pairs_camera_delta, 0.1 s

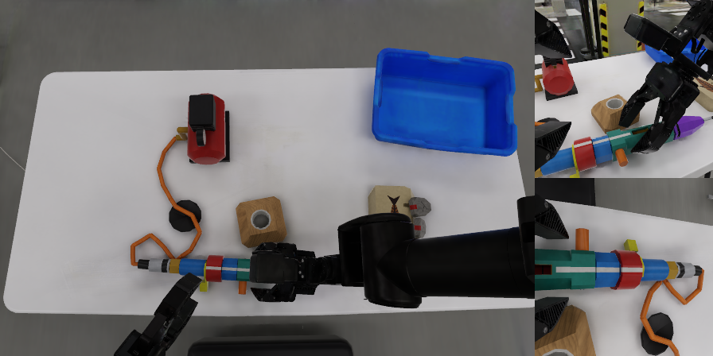R -21 200 783, -57 20 80, 4 -96 27, 66. L -125 188 618, 43 -55 72, -21 71 67, 71. Camera 849, -1 -27 -96

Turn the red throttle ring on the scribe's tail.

R: position x=+15 y=-10 z=-30 rotation rx=+0.0 ry=+0.1 rz=+0.1 grip=+1 | L: position x=+0 y=+0 z=+0 rotation rx=+0.0 ry=+0.0 rz=-0.1 grip=+1
